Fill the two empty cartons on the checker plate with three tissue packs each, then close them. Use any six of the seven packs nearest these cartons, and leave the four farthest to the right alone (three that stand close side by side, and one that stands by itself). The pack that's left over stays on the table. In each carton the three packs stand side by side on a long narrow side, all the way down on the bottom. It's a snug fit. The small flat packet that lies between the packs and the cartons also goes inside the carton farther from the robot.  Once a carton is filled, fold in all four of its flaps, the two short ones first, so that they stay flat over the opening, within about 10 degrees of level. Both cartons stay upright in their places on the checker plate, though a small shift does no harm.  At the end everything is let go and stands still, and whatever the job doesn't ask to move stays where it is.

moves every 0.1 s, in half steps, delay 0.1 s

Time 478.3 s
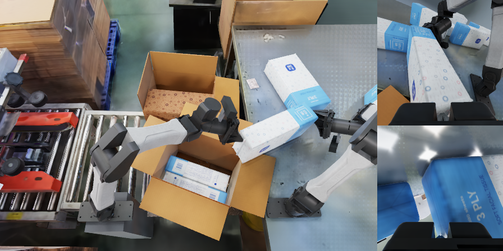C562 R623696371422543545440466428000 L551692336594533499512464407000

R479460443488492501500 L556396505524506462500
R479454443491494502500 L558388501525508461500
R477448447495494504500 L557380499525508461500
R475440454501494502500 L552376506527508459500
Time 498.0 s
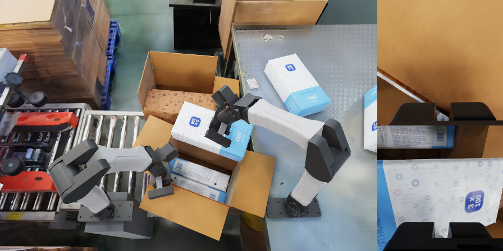C562 R531700368468592524413461532000 L476737321520598493403518481000

R499498496 L498498501
R499500496 L494502499
R496500498
hold
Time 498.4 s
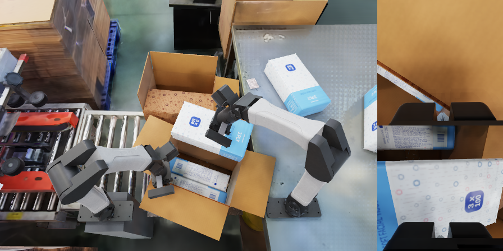C562 R531700367468592523413462533000 L476736321520598493404518481000

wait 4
R498502501 L502508499
R498506501 L502514499
R498510501 L502520499
R498514501 L502524499
R498516501 L502528499
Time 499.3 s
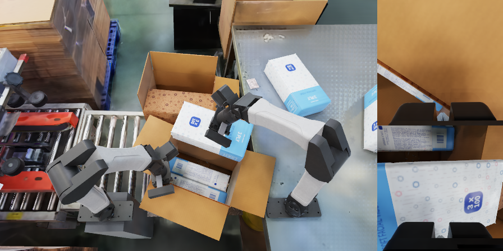C562 R531700367468592522414462533000 L476736322520598493404518480000

R498520501 L498530497
R498520501 L496528495
R500522500502502499500 L495526494
R511538492496504495500 L487530490498500504500
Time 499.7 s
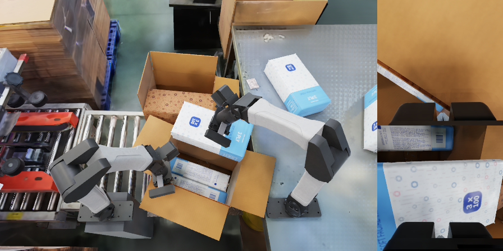C562 R530700367467592523414461533000 L477738322521598494404519480000

R520552483490506490500 L479536486496500508500
R528566471485506486500 L474538485497500512500
R531570461480504483500 L472538486498500511500
R532572446475502484500 L471538492500500513500
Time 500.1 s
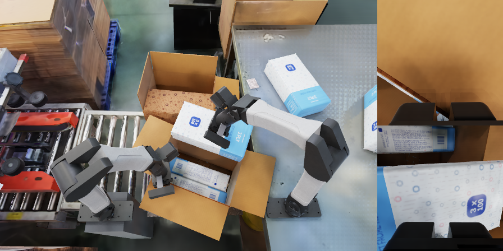C562 R531702366468592521414462535000 L476739321519598493404518480000

R532580430470502480500 L468542491501500514500
R530580420470500480500 L468542491501500514500
R528580408467500480500 L470542490500500513500
R525576401468498481500 L469542489500500513500
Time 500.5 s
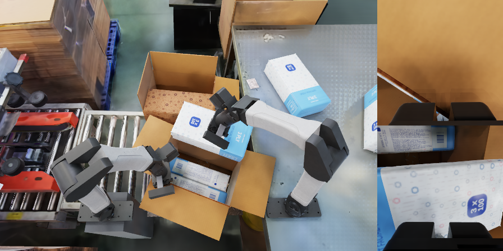C562 R530703366470592524415463536000 L476739321519598493404518480000

R520572394468498481500 L468542487498500514500
R519568396470498483500 L465542484498502514500
R522564403472498483500 L464544482496502515500
R525562411477500483500 L461544479495502516500
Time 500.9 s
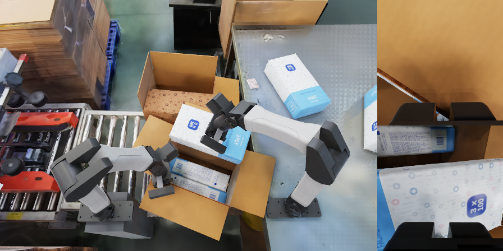C562 R528703362470592525414463536000 L476739321519598493404518480000

R530562417478502481500 L459546476495502516500
R530562424481504482500 L457546473493502518500
R531562431484504482500 L454548469492502519500
R532560440490506483500 L452548466490502520500
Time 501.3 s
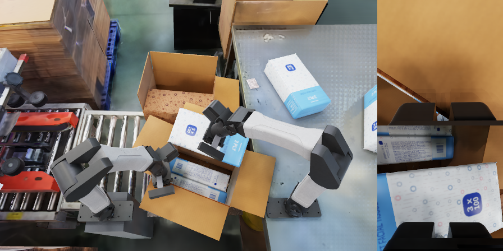C562 R526702356470592525414462535000 L476739321519598493404518480000

R535558451492508483500 L449550463490502520500
R535558461497510482500 L447550460489502521500
R537554472501512484500 L445552457487502522500
R539550488506514485500 L443552455484502522500
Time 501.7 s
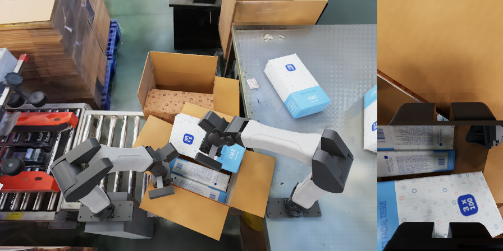C562 R521706345469593522413463532000 L476739321519598494403517481000

R538544501512516486500 L441552452483502523500
R537540512516518488500 L440552450483502523500
R533534520522520489500 L437554450484502525500
R528532527524520489500 L436554448482504526500
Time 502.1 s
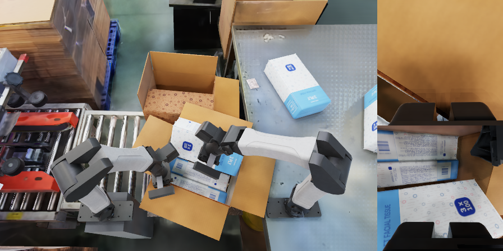C562 R520711340469593520412464532000 L476739321519598494403517481000

R523528533528520491500 L435554447482504526500
R517528540531518494500 L435554447481502524500
R512526546533518497500 L433554445481502524500
R508526554533518500500 L433554445481502524500
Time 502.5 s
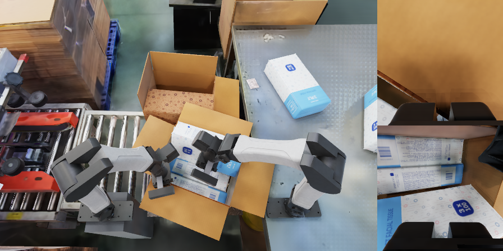C562 R519718336472594521412466533000 L476739321519598494403517481000

R505524559535520503500 L435554447481502524500
R507520565535520503500 L437552447481502524500
R509516568536520505500 L437552447481504524500
R509516568536520505500 L435554447481502524500
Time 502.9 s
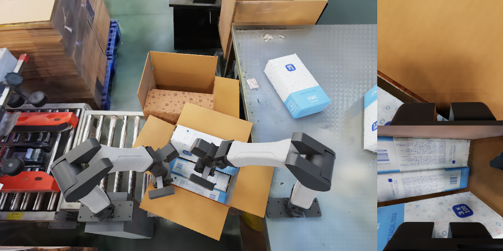C562 R518726335473594521412467534000 L476739321519598494403517481000

R509518568536520508500 L435554447481502524500
R509524568535520506500 L435554447481502524500
R509528568532520506500 L433554445481502524500
R509530568532518506500 L435554447481502524500
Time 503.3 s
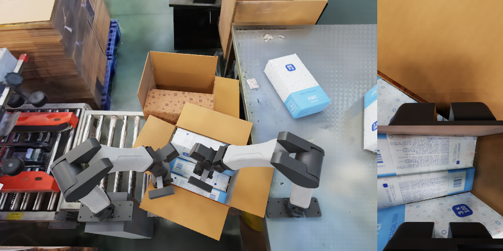C562 R518736336473593523413466535000 L476739321519598494403517481000

R511534567530516507500 L435554447481502524500
R512536566530516507500 L436554446481502524500
R512534566529516505500 L435554447481502524500
R511530567529514505500 L435554447481502524500
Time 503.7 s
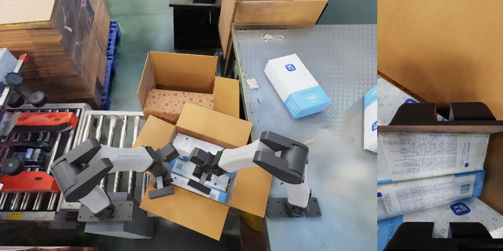C562 R518746336473593523413466535000 L476739322519598494403517481000

R511526567529514505500 L435554447481502524500
R509522568530514507500 L435554447481502524500
R509518568530514507500 L435554447481502524500
R511514567529514505500 L435554447481502524500
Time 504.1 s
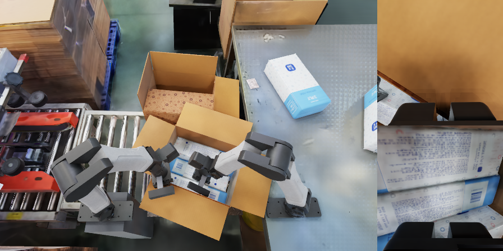C562 R518756336473593523413466535000 L476739321519598494403517481000

R514510568528514504500 L435554447481502524500
R517500565530514503500 L435554447481502524500
R517492565528514501500 L435554447481502524500
R521488554524514499500 L436554448481502524500
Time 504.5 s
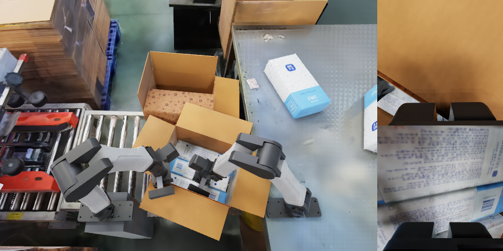C562 R518763336473594523413466535000 L476739321519598494403517481000

R524490545519512498500 L438552452483502523500
R521488541517510500500 L441552455484502522500
R518488537514508499500 L443552458484502522500
R515488534514508499500 L444550459486502521500
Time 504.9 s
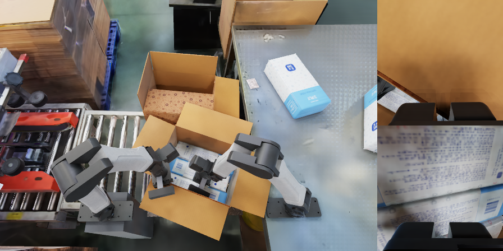C562 R518764335473594522413467535000 L476739321519598494403517481000

R513488530513506500500 L445550461486502521500
R513490528511506502500 L455544467488502517500
R510492523511504502500 L464538472490500513500
R505494514507502502500 L474532479492500509500
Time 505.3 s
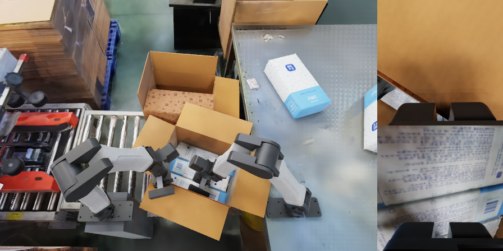C562 R518764336473594523413466535000 L476739321519598494403517481000

R504498505502500503500 L484524485494500505500
R505498504 L484526485494500505500
R503500500500498503500 L490520490496500501500
R503500498 L498514494
R502502496498498504500 L502512496498500497500
L500512497
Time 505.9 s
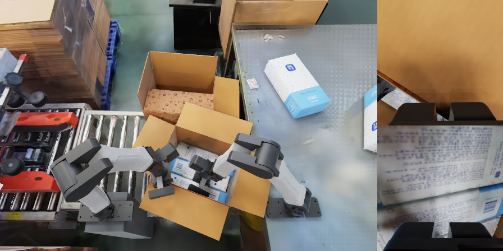C562 R518764336472593522413466535000 L476739321519598494403517481000

R501488494 L500500497
R500476490 L500488497
R500476490 L500488497
R501478492 L500490497
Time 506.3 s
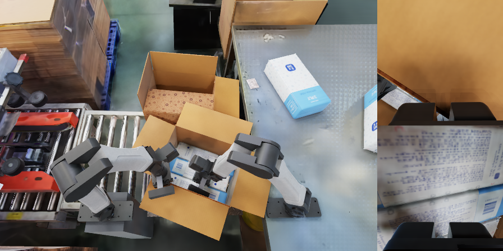C562 R518764335472593521413466535000 L476739322519598494404518480000

R505478494 L504494495
R509480498 L504496495
R509480498 L505496496
R509480498 L505496496
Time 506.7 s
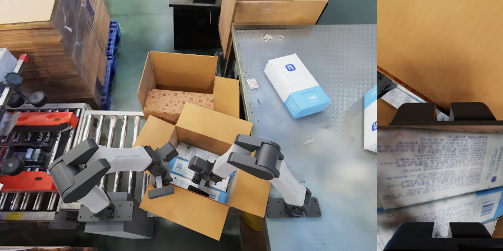C562 R517764334471593521413465535000 L475738321519598494404517480000

R506484501 L506496498
R504490502 L506498498
R506498501 L505498496
R507502500
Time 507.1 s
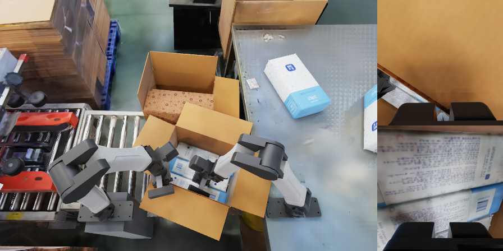C562 R517761334470593522413464535000 L476738321520598493404518480000

R506502501
hold
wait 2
L500472500
L500440500
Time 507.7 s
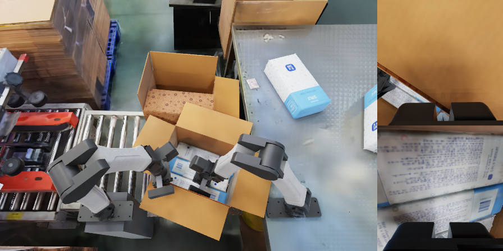C562 R518762334471593521413465535000 L476737321520598493404518480000

L500420500
L474426505502494503500
L437448503504490512500
L411468502503486518500
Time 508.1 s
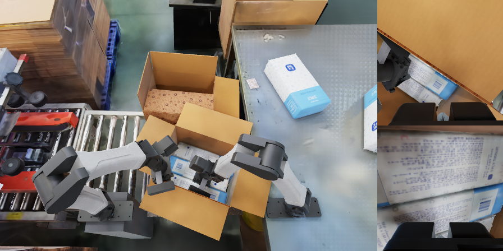C562 R518762334471593521413465535000 L478724323525597497405524480000

L410480510499478521500
L416490518494472519500
R505472506 L429500519490468517500
R512444513500502500500 L449496521490468513500
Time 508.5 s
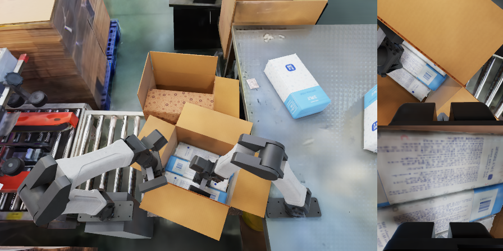C562 R518761334471593521413465535000 L467719325521598497407520468000

R516422518 L463496518489468508500
R504414519500500500500 L468498517488466507500
R497418510500494497500 L468506511485466506500
R492426499501488492500 L470510507482466506500
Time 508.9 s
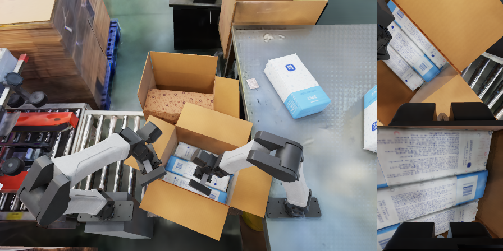C562 R518747337468592524415461536000 L462716329521598498414517452000

R483422498501486492500 L476510505478466504500
R478414497502486493500 L479510506480464503500
R478408497504488495500 L481510504478464501500
R486408495502490496500 L480510503478466501500
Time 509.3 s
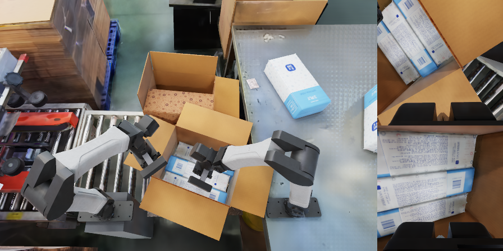C562 R516734337469592523414462533000 L459715332522597495423514437000

R499410496501492494500 L480510503477466503500
R508412497498494494500 L481510502478466501500
R528420507495502494500 L481510502477464500500
R545428516491512494500 L481510502477464500500
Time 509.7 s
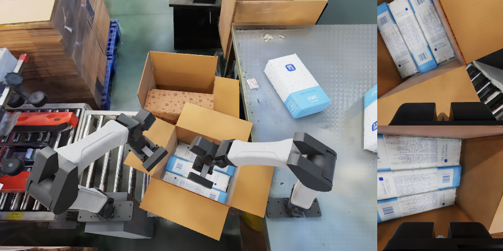C562 R516721337468592523413462532000 L457714333524597492433510427000

R556440521488516494500 L484510502477464500500
R569456528484526495500 L484510502476464501500
R575468529480532497500 L484510502474462499500
R563480520482528499500 L483510500477466500500
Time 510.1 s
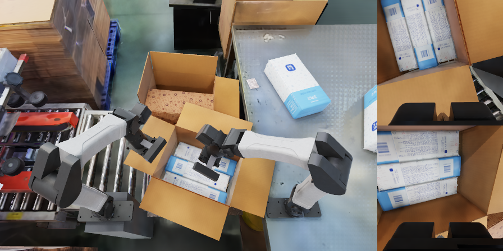C562 R525712341472593522416465541000 L455713335527596489447505416000

R564486519481532502500 L483510500474464499500
R566486518480536503500 L481510502472460499500
R548488514484530505500 L486512501477468500500
R554492515484532505500 L486512501476464498500
